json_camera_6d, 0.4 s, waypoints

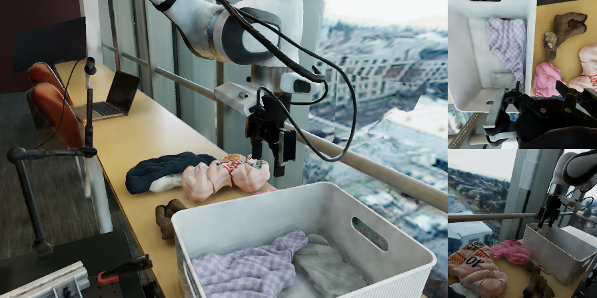R 92 38 702, -1 92 40, -41 -37 84, 87. Camera 527, 0 -92 -39
{"arm": {"position": [0.092, 0.038, 0.702], "rotation": [-0.913, 0.150, -0.378, -0.407, -0.370, 0.835], "gripper": 0.087}}

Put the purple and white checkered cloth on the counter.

{"arm": {"position": [0.078, 0.053, 0.648], "rotation": [-0.575, 0.321, -0.753, -0.818, -0.222, 0.530], "gripper": 0.086}}
